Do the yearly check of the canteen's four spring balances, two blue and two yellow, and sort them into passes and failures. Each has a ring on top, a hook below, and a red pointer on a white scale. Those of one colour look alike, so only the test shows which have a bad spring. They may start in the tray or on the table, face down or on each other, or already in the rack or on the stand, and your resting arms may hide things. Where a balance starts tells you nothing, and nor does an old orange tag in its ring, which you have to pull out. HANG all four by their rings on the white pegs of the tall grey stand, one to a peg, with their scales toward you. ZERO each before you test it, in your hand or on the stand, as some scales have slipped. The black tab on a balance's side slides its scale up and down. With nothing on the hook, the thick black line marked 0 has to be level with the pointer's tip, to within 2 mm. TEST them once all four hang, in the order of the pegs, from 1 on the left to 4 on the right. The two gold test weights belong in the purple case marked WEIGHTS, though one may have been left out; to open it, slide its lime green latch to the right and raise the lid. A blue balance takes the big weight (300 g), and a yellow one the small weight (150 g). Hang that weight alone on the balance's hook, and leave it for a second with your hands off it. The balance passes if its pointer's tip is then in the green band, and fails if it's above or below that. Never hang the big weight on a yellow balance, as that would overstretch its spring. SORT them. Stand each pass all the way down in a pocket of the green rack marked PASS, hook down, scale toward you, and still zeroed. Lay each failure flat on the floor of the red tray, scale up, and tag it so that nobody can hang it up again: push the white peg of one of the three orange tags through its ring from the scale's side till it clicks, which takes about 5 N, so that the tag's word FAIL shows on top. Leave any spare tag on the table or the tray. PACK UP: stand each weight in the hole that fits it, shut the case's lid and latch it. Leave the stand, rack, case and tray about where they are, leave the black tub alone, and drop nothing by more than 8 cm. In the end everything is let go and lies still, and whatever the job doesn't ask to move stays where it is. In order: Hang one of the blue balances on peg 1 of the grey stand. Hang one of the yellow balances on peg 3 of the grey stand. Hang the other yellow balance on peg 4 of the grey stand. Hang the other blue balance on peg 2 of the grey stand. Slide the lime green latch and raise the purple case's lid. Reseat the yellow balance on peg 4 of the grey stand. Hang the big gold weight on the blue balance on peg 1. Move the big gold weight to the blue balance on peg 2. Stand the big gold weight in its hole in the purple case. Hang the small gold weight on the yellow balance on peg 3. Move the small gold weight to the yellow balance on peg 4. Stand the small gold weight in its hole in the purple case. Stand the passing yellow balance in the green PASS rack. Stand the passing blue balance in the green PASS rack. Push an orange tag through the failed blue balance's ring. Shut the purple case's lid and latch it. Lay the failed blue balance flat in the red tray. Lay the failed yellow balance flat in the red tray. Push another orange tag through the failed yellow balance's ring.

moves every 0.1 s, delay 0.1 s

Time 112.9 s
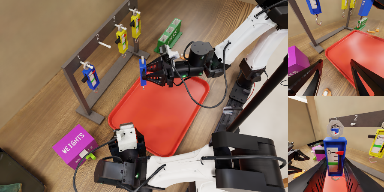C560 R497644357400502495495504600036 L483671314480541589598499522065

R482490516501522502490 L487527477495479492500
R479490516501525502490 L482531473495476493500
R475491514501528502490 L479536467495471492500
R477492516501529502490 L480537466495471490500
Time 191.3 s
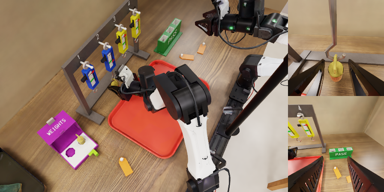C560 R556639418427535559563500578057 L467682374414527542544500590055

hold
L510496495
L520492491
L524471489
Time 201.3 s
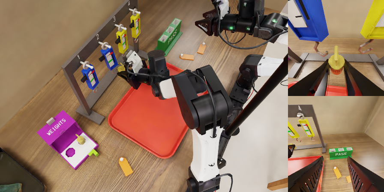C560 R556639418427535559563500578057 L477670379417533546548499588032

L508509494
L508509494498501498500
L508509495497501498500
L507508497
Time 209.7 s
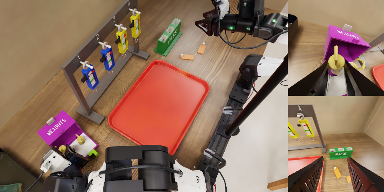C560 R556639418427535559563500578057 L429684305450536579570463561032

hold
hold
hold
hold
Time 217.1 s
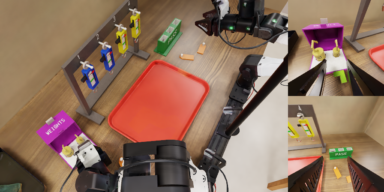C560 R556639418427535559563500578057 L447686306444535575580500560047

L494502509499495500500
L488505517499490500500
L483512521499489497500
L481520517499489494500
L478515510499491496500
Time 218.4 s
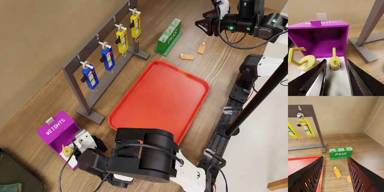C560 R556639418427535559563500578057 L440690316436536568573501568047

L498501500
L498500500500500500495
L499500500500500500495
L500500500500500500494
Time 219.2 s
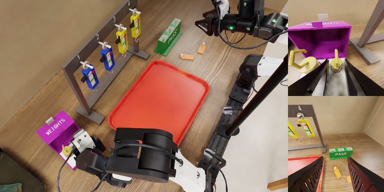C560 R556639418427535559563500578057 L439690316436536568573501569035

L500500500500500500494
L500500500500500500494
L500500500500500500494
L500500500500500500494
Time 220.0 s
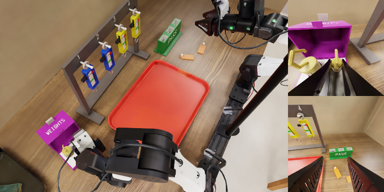C560 R556639418427535559563500578057 L439690316436536568573501569024

L500486500500500502507
L499472500
L500459501
L501446504501500506500
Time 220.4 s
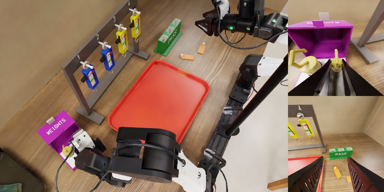C560 R556639418427535559563500578057 L439689315437540567572498569024

L507447518502500508500
L514458529502498507500
L522473534502496503500
L525484531502494500500
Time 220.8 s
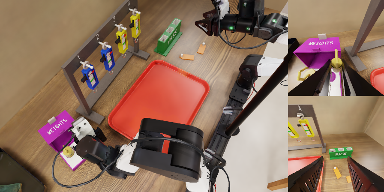C560 R556639418427535559563500578057 L444677324436537568573501568024

L522484528502491501500
L521482527502490502500
L513482517502491503500
L512481515503491503500
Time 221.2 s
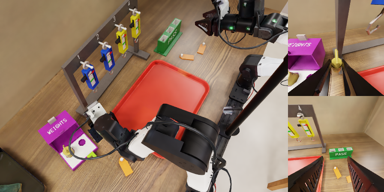C560 R556639418427535559563500578057 L452677335436540566571500570024

L515483519503490503500
L520483525503490503500
L515483518503492503500
L512482515503490503500
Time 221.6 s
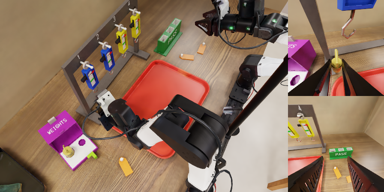C560 R556639418427535559563500578057 L459677345433540563569500573024

L513482518503490502500
L518481526504490503500
L509476521506491504500
L505474522506490504500
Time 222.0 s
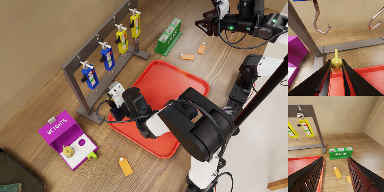C560 R556639418427535559563500578057 L468678353431543559565501576024

L508479525505490503500
L513480531505490503500
L508483524504491503500
L507487522504490503500
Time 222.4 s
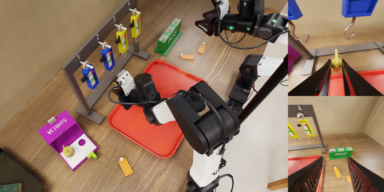C560 R556639418427535559563500578057 L475674364428541556562501579024

L508488525504490503500
L512488532503490502500
L508487523504492502500
L506484523505491503500
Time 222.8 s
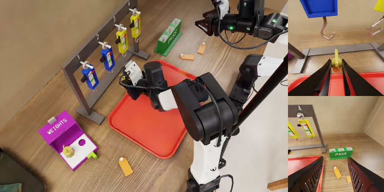C560 R556639418427535559563500578057 L479675372426542552558502581024

L507485527505491503500
L511487534504491503500
L509487526505492503500
L505485525505491503500
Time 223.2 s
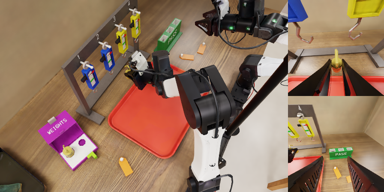C560 R556639418427535559563500578057 L485674384423541549555502584024

L504485529505491503500
L506484536505491503500
L505485527505493503500
L499485525506492503500
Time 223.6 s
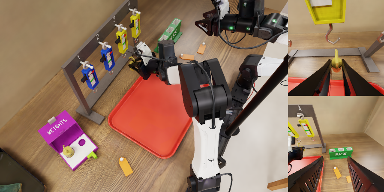C560 R556639418427535559563500578057 L488674393421540546551503586024

L492486523505491503500
L490486524505492502500
L494486521504493502500
L495486517504494502500
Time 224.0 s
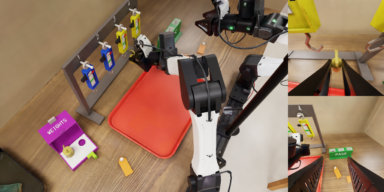C560 R556639418427535559563500578057 L487673401418539542546503589024

L496486511505495503500
L494488501504496503500
L493489495503497502500
L491489493503497502500
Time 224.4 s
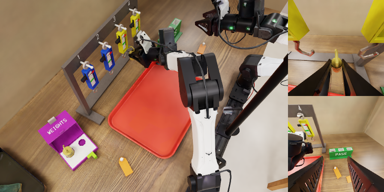C560 R556639418427535559563500578057 L487672405417539541545502589024

L491490491503497502500
L491490489502498502500
L489490487502498502500
L489487489502498502500
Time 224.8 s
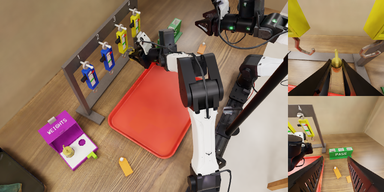C560 R556639418427535559563500578057 L487674404417538541544501590024

L490483492502498502500
L493481495503499502500
L494481495503499502500
L494481495503499502500
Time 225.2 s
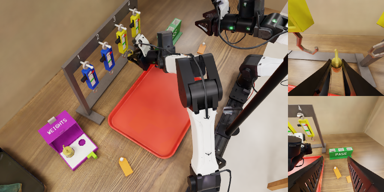C560 R556639418427535559563500578057 L485675403417538540544502590024

L494481495503499502500
L495481497503499501500
L497482499503499501500
L499489500
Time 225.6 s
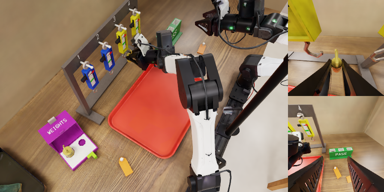C560 R556639418427535559563500578057 L484672402416537540543501590024

L500497499
hold
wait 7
L497503495499499498500
L494504490498499497500
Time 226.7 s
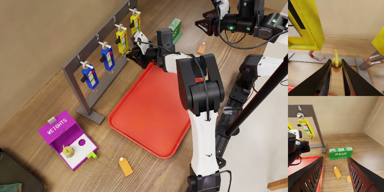C560 R556639418427535559563500578057 L484670401416537540543500590024

L494502491499499497500
L496497496
L500495501503500498500
L502496503503501498500
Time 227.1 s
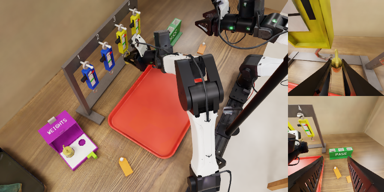C560 R556639418427535559563500578057 L482671398416539537541504591024

L502497503503501498500
L502496503503501499500
L502497503
L501498502
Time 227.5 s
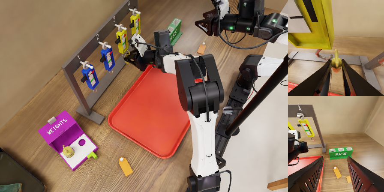C560 R556639418427535559563500578057 L482671398416539537541502591024

L501499502
hold
L497499496
L494500490
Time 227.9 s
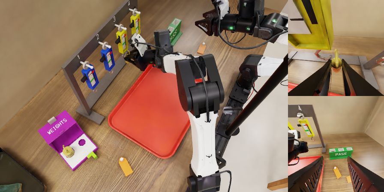C560 R556639418427535559563500578057 L482671399416540538542501591024

L492501486
L489502484
L492502489
L496502494
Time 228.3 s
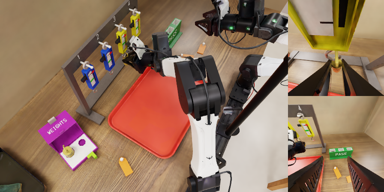C560 R556639418427535559563500578057 L480670395416539538541499591024

L499510499
L499518499
L499518499497501500500
L500526498495501500500
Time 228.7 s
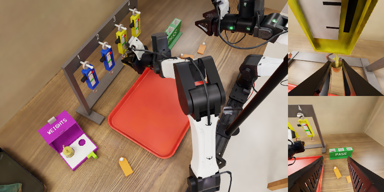C560 R556639418427535559563500578057 L480670395416538540541496591024

L500531498494501500500
L499535497493500499500
L499537497492500499500
L500538497493500499500
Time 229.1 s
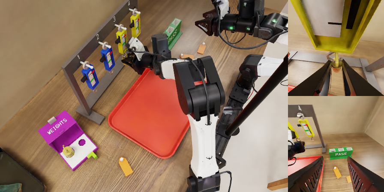C560 R556639418427535559563500578057 L480671395416537540542495591024

L500536497493500499500
L500537496493500499500
L500537496493500499500
L500536496493500499500
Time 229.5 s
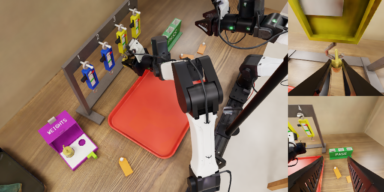C560 R556639418427535559563500578057 L480673395416537540542495591024

L500533496493500499500
L500530496493500499500
L500528496493500499500
L500528496493500499500
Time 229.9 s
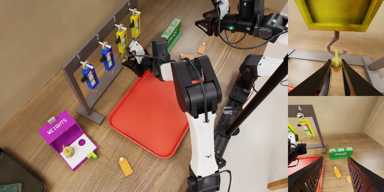C560 R556639418427535559563500578057 L480675395416537540542495591024

L500528496493500499500
L500528496493500499500
L500524496494500500500
L500515497496500500500
L500508497
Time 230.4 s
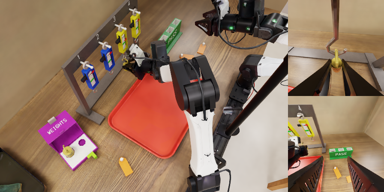C560 R556639418427535559563500578057 L480681395417539539542499591024

L499504498
L500504498
L500503498
L499502498
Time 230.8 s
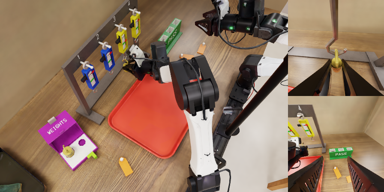C560 R556639418427535559563500578057 L480682395417539539542500591024

hold
hold
hold
L500501499500500500524
L500501499500500500524
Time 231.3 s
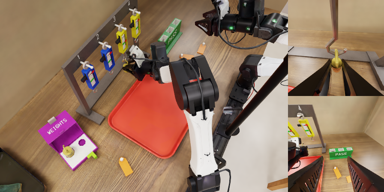C560 R556639418427535559563500578057 L480682395417539538542500591030

L500500500500500500512
hold
hold
hold
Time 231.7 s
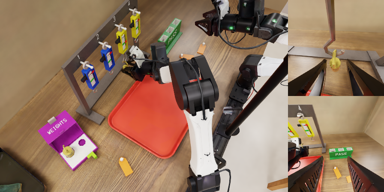C560 R556639418427535559563500578057 L480682394417540538542501591047

L509494497
L518489493
L523472490502500504500
L525448493507500507500
L521432499510500510500
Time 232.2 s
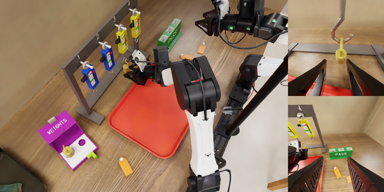C560 R556639418427535559563500578057 L483684390416541536541506591047

L515429500511500511500
L510446498507500509500
L508462497503500506500
L507474499502501504500
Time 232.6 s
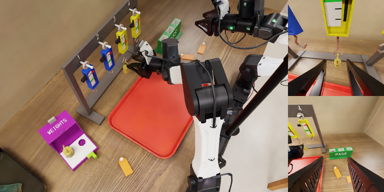C560 R556639418427535559563500578057 L486668390412530538540501591047

L507478500503501503500
L507480501504501502500
L507480502504502501500
L507480503504502501500
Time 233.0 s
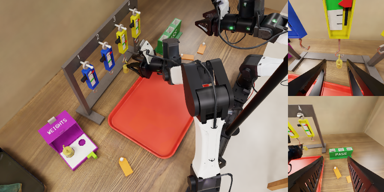C560 R556639418427535559563500578057 L486667389412528537540504592047

L507480503504502501500
L506482503504502500500
L504490502
L501497501
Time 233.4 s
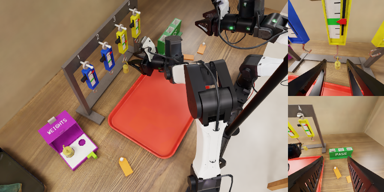C560 R556639418427535559563500578057 L488662389412526539541501591047

L501502501
L501503500
L501502500
L501502500
L501502501
hold
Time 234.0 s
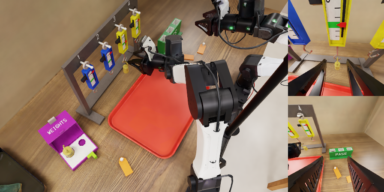C560 R556639418427535559563500578057 L488662389412526539541501591047

hold
L495515500
L490529498498501499500
L486541497496501499500
L486556497493502499500
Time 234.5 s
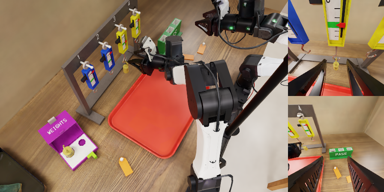C560 R556639418427535559563500578057 L488663390413525542543497590047

L486562497493503499500
L488559498493505499500
L484552502494505499500
L478545505494504500500
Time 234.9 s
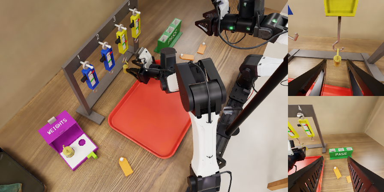C560 R556639418427535559563500578057 L485677390414526544545497589047

L477534507495502500500
L479521510496501500500
L491500514501502502500
L500490515502503502500
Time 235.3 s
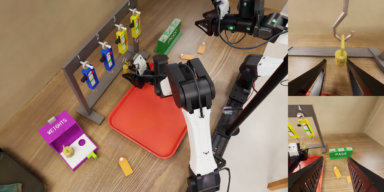C560 R556639418427535559563500578057 L480686392416528546548500588047

L502494510501502502500
L499495508
L498495508
L498495507
L497495507
L497495507
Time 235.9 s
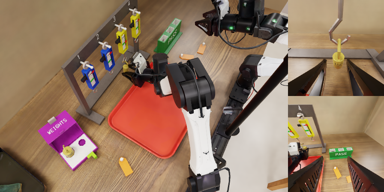C560 R556639418427535559563500578057 L480685393416528547548500588047

L498497505
L499501502
L499503501499500500495
L499504500499500500495
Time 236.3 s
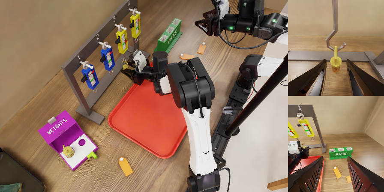C560 R556639418427535559563500578057 L480683394416526547549499587046

L500505500499500500494
L500506499499500500494
L500505499499500500494
L500503499500500500494
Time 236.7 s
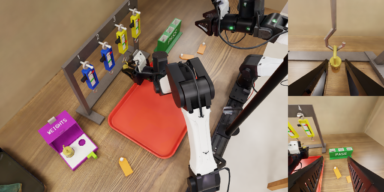C560 R556639418427535559563500578057 L480684394416526547549500587038

L500501499500500500494
L500501499500500500494
L500501499499500499494
L500501499500500499494
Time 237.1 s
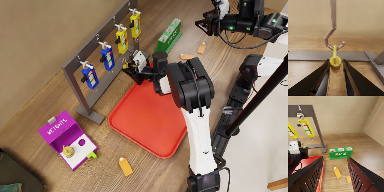C560 R556639418427535559563500578057 L480684395416526547549500587029

L500501499500500500494
L500501499500500500494
L500501499500500500494
L500501499500500500495
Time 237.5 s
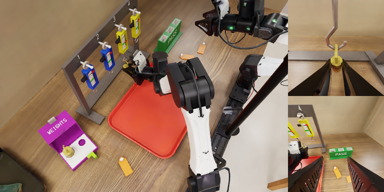C560 R556639418427535559563500578057 L480684395416526547549500587024

L500501499500500500495
L500485500501500500507
L499469500502500500500
L506459504502501500500
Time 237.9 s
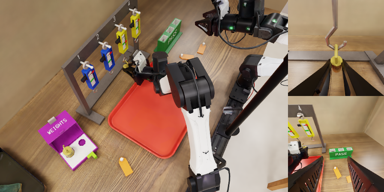C560 R556639418427535559563500578057 L480685394416528547549502587024

L513447510505503501500
L513447512507502502500
L511451513507502502500
L502461508507500502500
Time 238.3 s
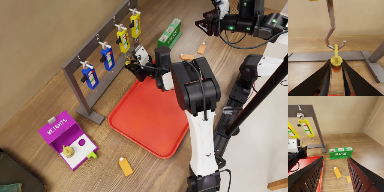C560 R556639418427535559563500578057 L483679395418529548551503586024

L495466505507498502500
L493470503507497502500
L492472503507497502500
L491475502506497501500
L490477501506497501500
L490477501506497501500
